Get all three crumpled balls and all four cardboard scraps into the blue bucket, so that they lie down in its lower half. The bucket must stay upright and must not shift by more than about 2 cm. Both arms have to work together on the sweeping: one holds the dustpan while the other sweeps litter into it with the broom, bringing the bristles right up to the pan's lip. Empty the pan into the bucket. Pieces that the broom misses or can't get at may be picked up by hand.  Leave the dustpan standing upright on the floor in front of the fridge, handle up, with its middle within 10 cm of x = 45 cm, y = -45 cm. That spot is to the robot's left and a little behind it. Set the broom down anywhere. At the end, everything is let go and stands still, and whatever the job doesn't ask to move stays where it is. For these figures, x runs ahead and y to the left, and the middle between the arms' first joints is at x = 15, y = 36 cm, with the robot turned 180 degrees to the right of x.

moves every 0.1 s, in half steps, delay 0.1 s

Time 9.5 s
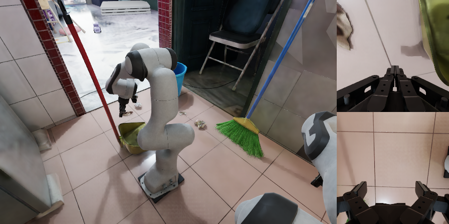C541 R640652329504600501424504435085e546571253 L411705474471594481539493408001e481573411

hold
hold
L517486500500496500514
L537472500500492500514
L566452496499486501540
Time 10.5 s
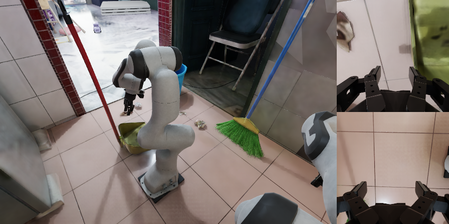C541 R640652329504600501424504435085e546571253 L426698474472592474557494418051e486570406

L547506445499480499500
L530502459497490497500
L521494470
L519490479
L517488480
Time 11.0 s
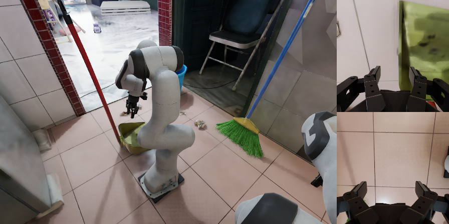C541 R640652329504600501424504435085e546571253 L430700470474592471563493423051e487569404

L517488480
L517488483
L514490486
L510494490
L504498496
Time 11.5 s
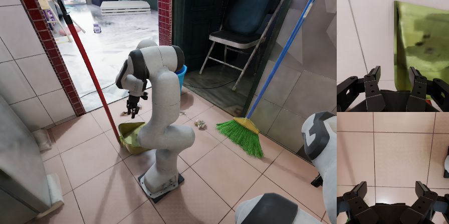C541 R640652329504600501424504435085e546571253 L432698468475592470563492423051e487568401

hold
L496504501
L494504503
L496504504
L496504504
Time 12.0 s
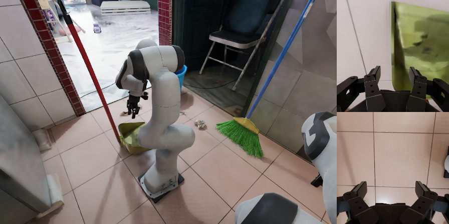C541 R640652329504600501424504435085e546571253 L433698467476592470563492423051e487567400

L496504504
L496504504
L496504504
L496504504
L496504504
L496504504
L497502506
L497502506
L497500506
L497500506
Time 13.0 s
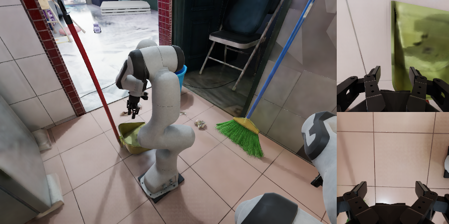C541 R640652329504600501424504435085e546571253 L432699467476592470563492423051e487567401

hold
hold
hold
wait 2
L496522493501498499500
L489544486
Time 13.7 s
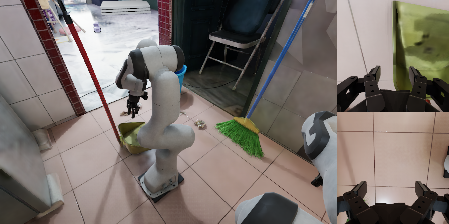C541 R640652329504600501424504435085e546571253 L432699468475592470563492423051e487568402

L483570477
L482590467
L483588466
L485578467
L490548476500496497460
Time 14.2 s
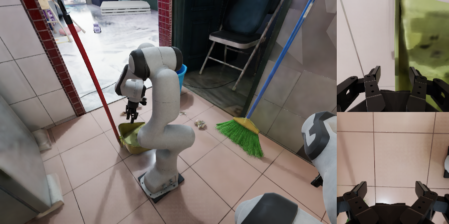C541 R640652329504600501424504435085e546571253 L428712464475592470563492423051e486571409

L496524484501496499460
L501506490503496497460
L504498493503496497465
L504496493503496497481
L504496493503496497490
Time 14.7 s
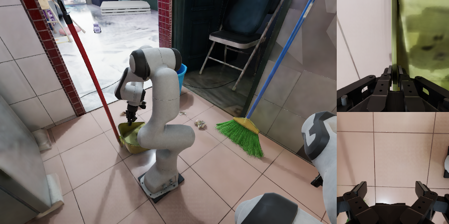C541 R640652329504600501424504435085e546571253 L427715463474592470564492423006e485573413

L504496493503498497494
L506496492501498496494
L507496493501498496494
L509496494
L510496496
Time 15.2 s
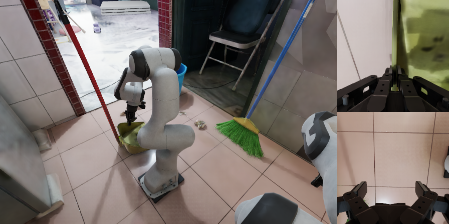C541 R640652329504600501424504435085e546571253 L427715463475592470565493424006e485573412

L510498496
L507498499
L506498500
hold
hold
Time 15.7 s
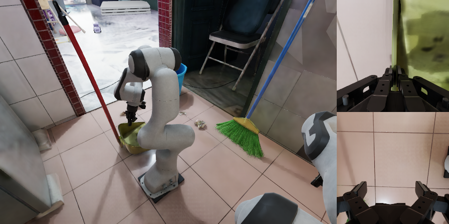C541 R640652329504600501424504435085e546571253 L428715462476593470565492425006e485572411

hold
hold
hold
hold
hold
hold
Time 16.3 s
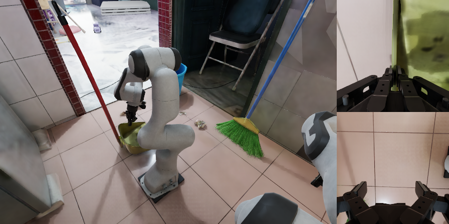C541 R640652329504600501424504435085e546571253 L428715462477593470565492424006e485572411

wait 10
L484478501
L472458500
L439458518499516501494
L412464536500530500494
L409476556500544500494
